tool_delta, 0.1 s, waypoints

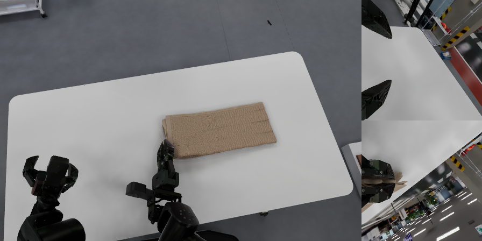R -53 947 281, -3 22 97, 56 -80 20, 10. L -422 922 222, -27 63 73, 85 50 -13, 95. Camera 999, 0 93 36, 100 0 0

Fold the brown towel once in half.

R496490501501500504490
